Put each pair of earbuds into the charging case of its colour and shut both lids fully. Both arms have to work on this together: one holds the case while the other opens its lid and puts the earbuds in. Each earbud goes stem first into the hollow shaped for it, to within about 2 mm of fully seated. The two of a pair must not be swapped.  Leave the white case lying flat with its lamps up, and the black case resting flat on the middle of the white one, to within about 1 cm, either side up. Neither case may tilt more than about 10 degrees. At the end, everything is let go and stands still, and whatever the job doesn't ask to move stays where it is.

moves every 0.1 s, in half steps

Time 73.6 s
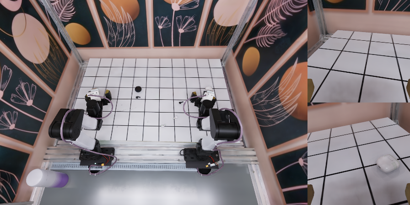C560 R574712391520524595597512477093 L407707397486515598599499514093

R483506489494506502460
R467510478488512505460
R448516460480522509461
R448520448475534511481
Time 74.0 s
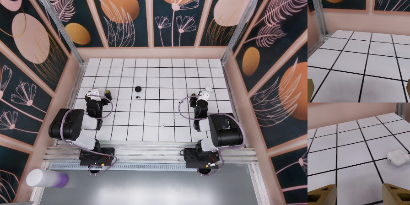C560 R565712389519528594596513477041 L407707397486515598599499514093

R474528451474536509490
R484536449468544510500
R480532449468548510500
R476518455474542507500
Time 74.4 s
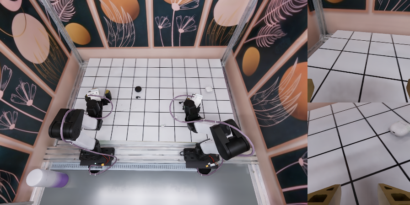C560 R555717382527543586592514464036 L407707397486515598599499514093

R473516447474544507500
R479520437470550505500
R481516443474544503500
R479518437472544501500
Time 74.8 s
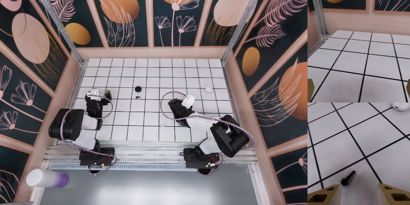C560 R545718377534556576585516450036 L407707397486515598599499514093

R485520427468546498500
R485512433472540495500
R485506433474540495500
R491506430474540495500
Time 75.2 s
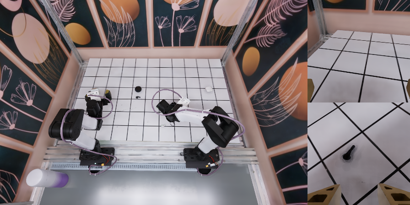C560 R536721371541567562576513436036 L407707397486515598599499514093

R485508433472536495500
R489512438474532495500
R499516444478526493500
R506516450480520491500
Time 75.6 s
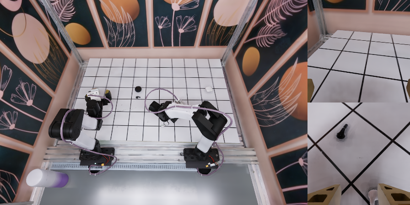C560 R530723366546573550567509426036 L407707397486515598599499514093

R506512458482516491500
R506506466484514491500
R505504470486510491500
R507504470486508491500
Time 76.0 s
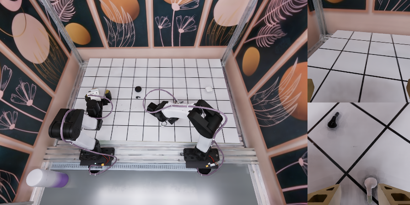C560 R529726363547576545562508422036 L407707397486515598599499514093

R507504470485508489500
R505504472485508489500
R509500474487506489500
R515496475489504486500
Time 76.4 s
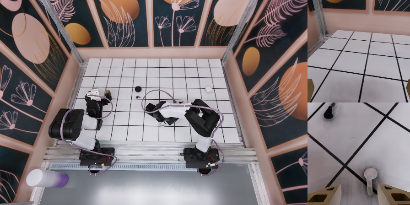C560 R526727362546578541560507420036 L407707397486515598599499514093

R519492479489502486500
R519492481491500484500
R519492481491500484500
R519492481491500484500
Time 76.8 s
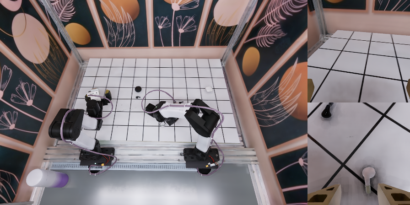C560 R527727361547579540559506420036 L407707397486515598599499514093

R519492483491500486500
R517494487493500488500
R516494489496500490500
R512496493496500492500
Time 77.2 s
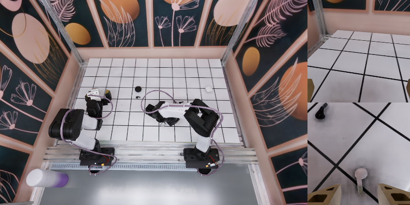C560 R528727359550578538559501419036 L407707397486515598599500514093

R506496498
R502498500
hold
hold
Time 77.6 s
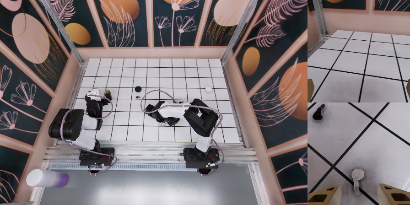C560 R529727359552577537559499419036 L407707397486515598599500514093

hold
R508510510
R513518513
R517524517
R519528519
R517526515
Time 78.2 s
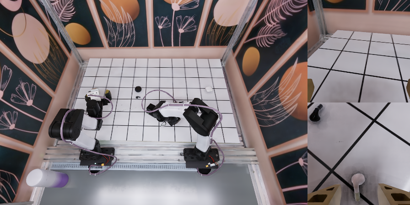C560 R530729360552578536558499419036 L407707397486515598599500514093

R511518514
R506512510
R506516508
R508522508
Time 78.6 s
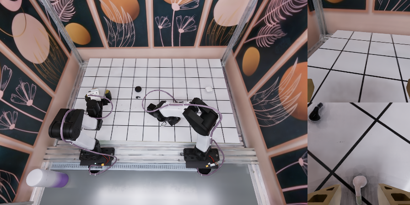C560 R530730361551578536559499419036 L407707397486515598599500514093

R508522506
R508524506
R506522508
R506520508
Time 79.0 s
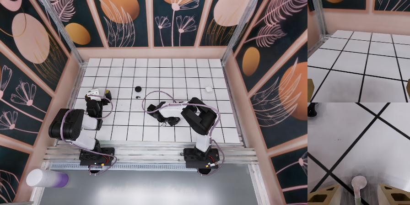C560 R530732360551578536559499419036 L407707397486515598599500514093

R506516508
R508512506
R508510506
R510510506
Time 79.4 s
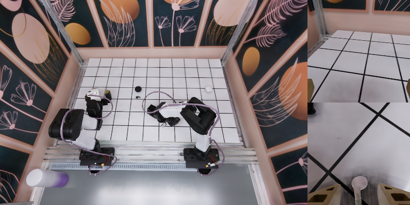C560 R531733361551578536559499419036 L407707397486515598599500514093

R506506506
R504502506
hold
hold
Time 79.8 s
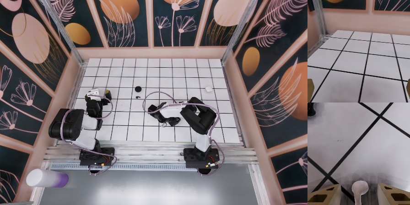C560 R531734361551577538560499420036 L407707397486515598599500514093

hold
hold
R500500498500500500476
R500500498500500500476
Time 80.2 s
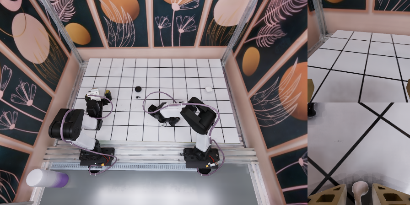C560 R531734361551577538560499420020 L407707397486515598599500514093

R500500498500500500487
hold
hold
hold
R500500500500500500506
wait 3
R498484500
R496470500
R488450501500484500500
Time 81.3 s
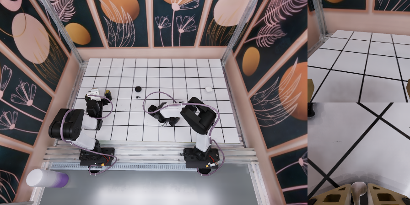C560 R532734361552577537560498420016 L407707397486515598599500514093

R478432505500468502500
R464422510502456504500
R460426508502446500500
R462448504500444496500
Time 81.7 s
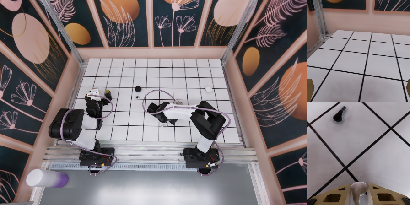C560 R527724362542578547574500433016 L407707397486515598599500514093

R462468504500442496500
R458480508500442498500
R451482512502440502500
R443482517504440506500
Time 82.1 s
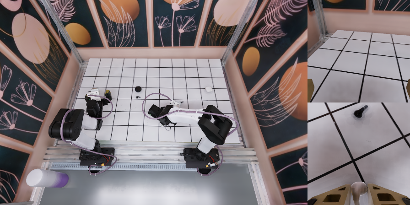C560 R525723362532577555589495455016 L407707397486515598599500514093

R437484515504438508500
R433484515504438510500
R428486511503438512500
R424484512501436514500
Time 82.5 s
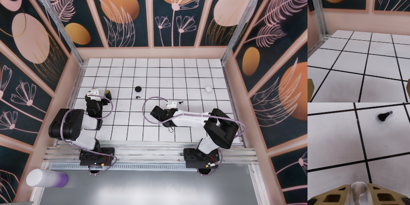C560 R521723362519577561598491480016 L407707397486515598599500514093

R420484512501436516500
R420482512501436518500
R420480512501436518500
R420478512501434518500
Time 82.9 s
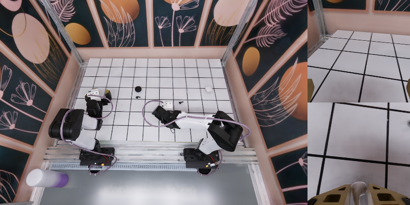C560 R516724362502579561599491508016 L407707397486515598599500514093

R421474514503434520500
R418472512503434520500
R416470512505434522500
R414468510505432522500
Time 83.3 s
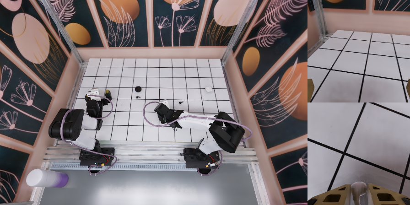C560 R510725363486581557594492534016 L407707397486515598599500514093

R416466510505432522500
R416464508505430522500
R414464508505430524500
R412464508505430524500
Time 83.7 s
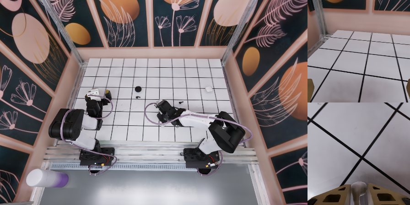C560 R506725363474582550583493555016 L407707397486515598599500514093

R410464508505430524500
R406462510507430524500
R403452515509428526500
R403454517509428528500
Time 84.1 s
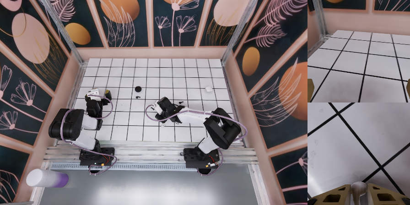C560 R502728362462585537565496576016 L407707397486515598599500514093

R407462514509428528500
R410478512507430528500
R414486508507432528500
R422478510509446528500
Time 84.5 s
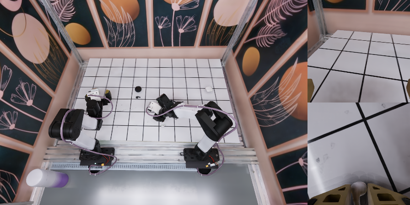C560 R495732362452585520539501592016 L407707397486515598599500514093

R429474513511456529500
R433468515511464529500
R437472519509468528500
R441474517509472526500
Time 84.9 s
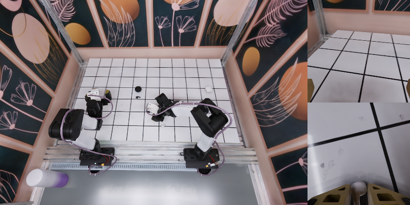C560 R492734363447584514527500596016 L407707397486515598599500514093

R451474514507478524500
R456480510505482522500
R460486508503486520500
R462492508503488520500
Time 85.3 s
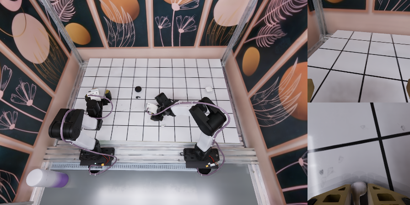C560 R490734363445582514523499597016 L407707397486515598599500514093

R464494506501490518500
R468494504501490516500
R474494499499492512500
R476494499499492512500
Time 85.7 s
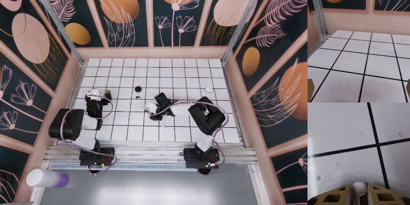C560 R488734364442580515522498598016 L407707397486515598599500514093

R478494499499492512500
R478494499499492512500
R480494497496492510500
R482494495496492508500
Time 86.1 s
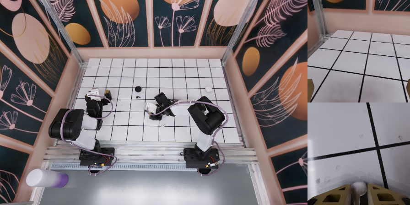C560 R488734365441579514521498598016 L407707397486515598599500514093

R484496495496494508500
R484496497496494508500
R486494497498494506518
R490496498498496504518
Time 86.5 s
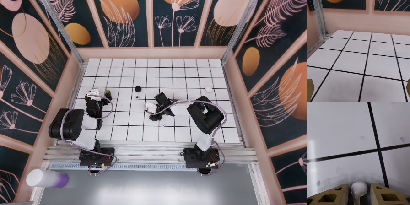C560 R487735364439579512520500598027 L407707397486515598599500514093

R492492498500498504511
R494490502
R494490502
R494490502
R494490502
R494490502
R494492502
R496492502
R496492502
R496492502
R496492502
R496492502
R496492502
R498494502
R498494502
R498494502
R498494502
R498494502
R498494502
R498496502
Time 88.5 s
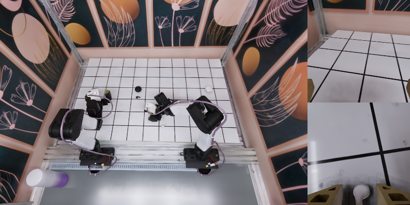C560 R486734364439578512519501598032 L407707397486515598599500514093

R500496502
hold
R504484502
R508468502
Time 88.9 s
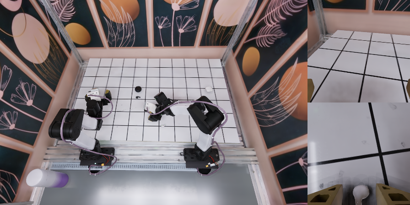C560 R486732364438577512519500598032 L407707397486515598599500514093

R520452505500504500538
R532444506498510498538
R553456510496524496520
R569470517492540494500
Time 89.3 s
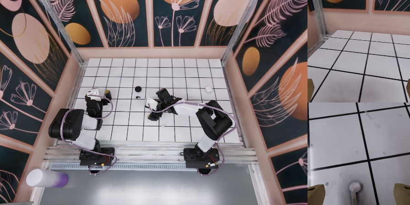C560 R487722366435574517522497598070 L407707397486515598599500514093

R579492522490550492500
R591518524487558489500
R597540523485562485500
R599544525487564485500
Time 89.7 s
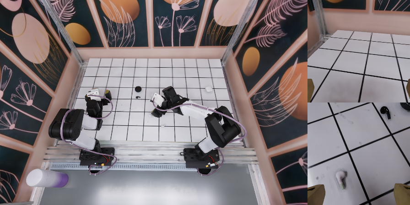C560 R497716371440573532546500589070 L407707397486515598599500514093

R598538531491564486500
R596532536495564488500
R596528540498566490500
R594526542498566492500
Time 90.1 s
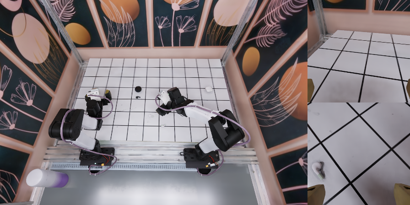C560 R507718375451576544569502573070 L407707397486515598599500514093

R594522542500566492500
R596520542500566492500
R596520540502566492500
R598520537502566490500
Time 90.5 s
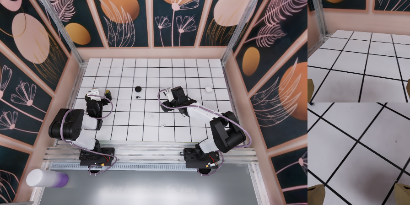C560 R517718381465576555586503551070 L407707397486515598599500514093

R598522537502566490500
R600520537502568490500
R602520537500568490500
R602520535500568490500
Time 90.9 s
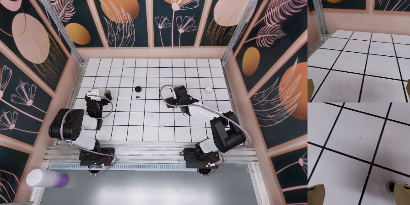C560 R528718386482576563597503525070 L407707397486515598599500514093

R602520537500568490500
R600520539500568490500
R600518539498568490500
R600516537497568488500
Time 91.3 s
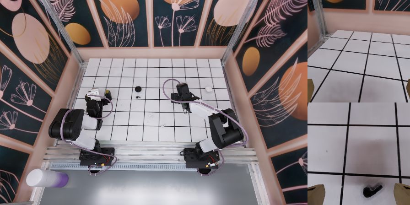C560 R538718392499575566600504497070 L407707397486515598599500514093

R602518531495568488500
R603522525493568486500
R607526521491568486500
R607526517491568486500
